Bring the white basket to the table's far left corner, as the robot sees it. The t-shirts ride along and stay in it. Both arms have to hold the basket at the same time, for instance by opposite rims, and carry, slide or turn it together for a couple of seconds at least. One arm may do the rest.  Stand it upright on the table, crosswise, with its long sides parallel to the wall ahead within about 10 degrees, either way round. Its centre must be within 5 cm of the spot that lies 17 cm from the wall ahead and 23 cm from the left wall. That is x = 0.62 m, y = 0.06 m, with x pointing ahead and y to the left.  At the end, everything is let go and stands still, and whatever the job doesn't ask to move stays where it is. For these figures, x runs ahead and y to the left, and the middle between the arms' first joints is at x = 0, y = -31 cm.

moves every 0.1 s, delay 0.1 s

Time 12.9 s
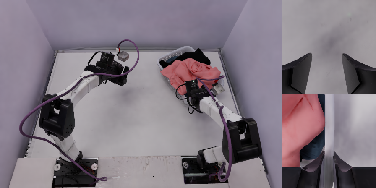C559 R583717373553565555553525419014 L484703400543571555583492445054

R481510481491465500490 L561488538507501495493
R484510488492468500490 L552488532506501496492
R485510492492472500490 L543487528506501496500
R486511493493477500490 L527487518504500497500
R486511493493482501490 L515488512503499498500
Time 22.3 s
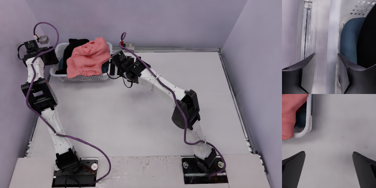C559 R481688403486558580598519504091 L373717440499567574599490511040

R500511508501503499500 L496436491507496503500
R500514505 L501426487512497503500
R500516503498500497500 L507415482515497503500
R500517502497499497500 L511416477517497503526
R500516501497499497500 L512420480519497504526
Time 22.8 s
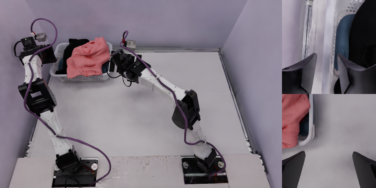C559 R481688405488555582598520501091 L375703434497565576599491512047

R500511500498499498500 L510436486518497503540
R500504498 L509451491515497502527
R500500497 L503466498512497501520
R500500497 L500475500509498500500
R500500497 L497478501508498500500
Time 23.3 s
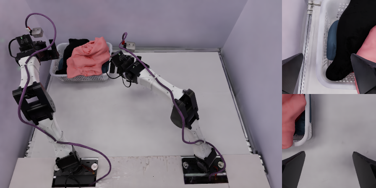C559 R481691406489557582598519500091 L379691429495557582599492512091

R500500497 L497478500507498500500
R500500497 L497478500507498500500
R500498498 L497478500507498500500
R499496498 L498479499506498500500
R499494499 L499481499505499501500
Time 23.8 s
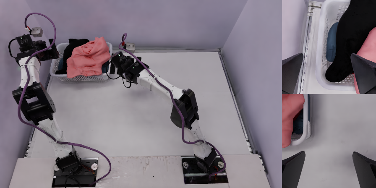C559 R481692405489558581598518500091 L379689430494555583599491512091

R500494499 L499487500504499501500
R500494499 L499496500
R500494499 L499505500
R500494499 L499508500
R500494499 L499507500
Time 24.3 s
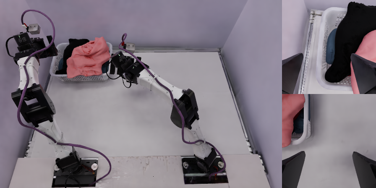C559 R481692405489558581598518501091 L379684430493550586599492513091

R500495499 L499507500
R500495499 L499507500
R500497500 L499507500
L499507500
L499506500
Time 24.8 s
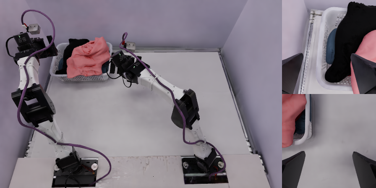C559 R481690405488557581598519501091 L379684430493550586599492513091

R499502500 L499506500
R499502500 L499506500
R499502500 L499506500
R499502500 L499506500
L499506500
R500502500 L499505500
L499503499
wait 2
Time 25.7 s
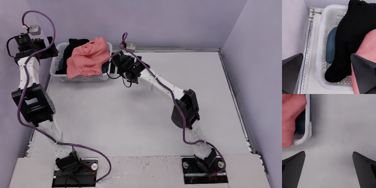C559 R481690405488557581598519501091 L379686430493552585599491513091

hold
hold
hold
hold
hold
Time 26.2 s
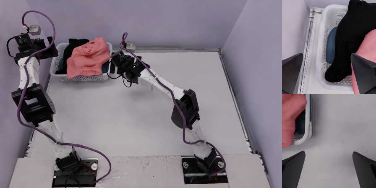C559 R481690405488557581598519501091 L379686430493552585599491513091

hold
hold
hold
hold
hold
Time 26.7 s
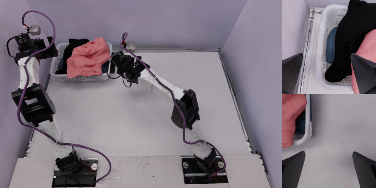C559 R481690405488557581598519501091 L379686430493552585599491513091

hold
hold
hold
hold
hold
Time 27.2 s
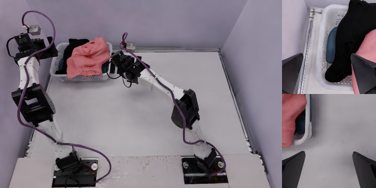C559 R481691405488557581598519501091 L379686430493552585599491513091

done
